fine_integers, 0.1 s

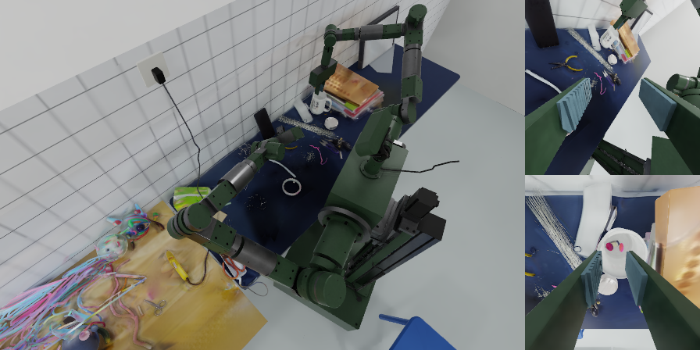R 385 -576 151, 1 0 -100, -27 -96 0, 27. L 309 -107 302, -10 -82 -56, -65 -37 66, 58. Camera 51 574 1162, 27 -45 -85, -86 -51 0
38506,-57563,15112,31082,-4307,150,2695,30935,-10716,30208,20223,-8210,2967,5770

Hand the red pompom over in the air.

38504,-57564,15112,31081,-4309,149,2790,29916,-10307,30891,20502,-7966,2958,5745
